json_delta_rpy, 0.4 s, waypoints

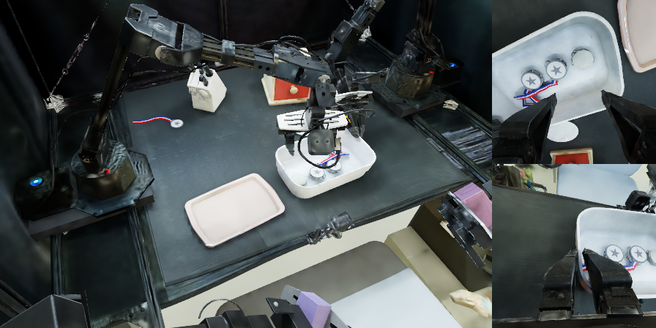R -144 -167 72, -86 8 -51, -3 98 20, 5. L -157 4 95, 1 1 -100, 34 94 1, 59. Camera -635 377 680, 62 -28 -73, -41 -91 0

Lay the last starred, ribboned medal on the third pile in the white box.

{"right": {"position": {"x": 0.0, "y": 0.2, "z": 0.0}, "grip": 0.01}, "left": {"position": {"x": 41.0, "y": 57.0, "z": 8.7}, "rotation": {"roll": -0.2, "pitch": 0.1, "yaw": 41.6}, "grip": 0.95}}
